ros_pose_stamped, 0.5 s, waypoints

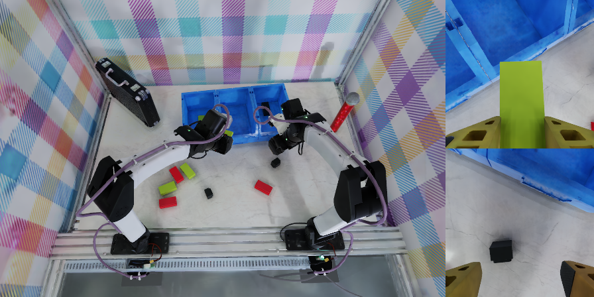R 329 -216 122, 30 10 -95, 49 -87 7, 61. L 328 5 153, 47 -37 -80, -46 -88 14, 31. Camera -156 3 957, 49 1 -87, -2 -100 -2
right_pose: {position: {x: 0.3288, y: -0.2162, z: 0.1224}, orientation: {x: -0.953, y: -0.258, z: -0.157, w: 0.008}}
right_gripper: {position: 0.0607}
left_pose: {position: {x: 0.3279, y: 0.0053, z: 0.1535}, orientation: {x: 0.927, y: -0.206, z: 0.281, w: 0.136}}
left_gripper: {position: 0.0308}

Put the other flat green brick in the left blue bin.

right_pose: {position: {x: 0.2961, y: -0.2116, z: 0.0565}, orientation: {x: -0.955, y: -0.282, z: -0.091, w: 0.029}}
right_gripper: {position: 0.0612}
left_pose: {position: {x: 0.4253, y: 0.0902, z: 0.1361}, orientation: {x: 0.983, y: 0.044, z: 0.172, w: 0.038}}
left_gripper: {position: 0.0000}
